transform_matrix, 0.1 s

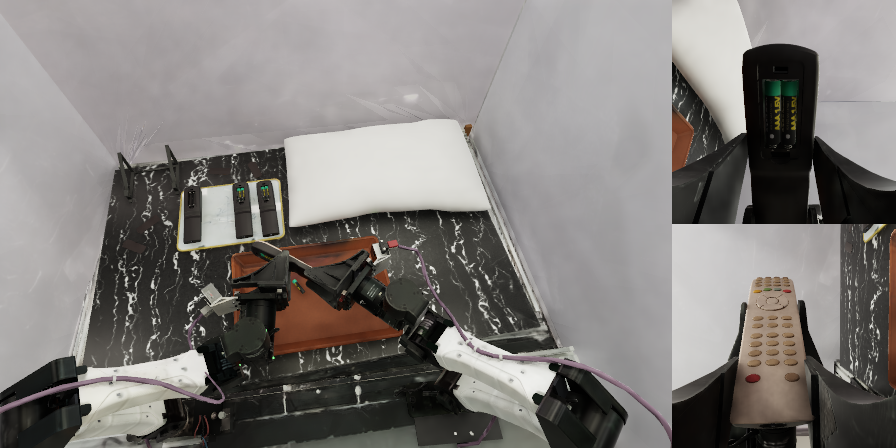R 216 -22 230, 66 75 -2, -2 -1 -100, 48. L 250 43 232, 100 -4 -1, 0 -2 100, 49. Camera -83 -50 917, 52 -3 -85, -8 -100 -1
right matrix: 0.753 -0.018 0.658 0.216 -0.658 -0.015 0.753 -0.022 -0.004 -1.000 -0.022 0.230; gripper: 0.048
left matrix: 0.040 0.005 0.999 0.250 0.999 -0.017 -0.040 0.043 0.017 1.000 -0.005 0.232; gripper: 0.049

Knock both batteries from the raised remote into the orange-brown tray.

right matrix: 0.753 -0.018 0.658 0.216 -0.658 -0.015 0.753 -0.022 -0.003 -1.000 -0.023 0.230; gripper: 0.006
left matrix: 0.038 0.004 0.999 0.250 0.999 -0.017 -0.038 0.043 0.017 1.000 -0.005 0.232; gripper: 0.007
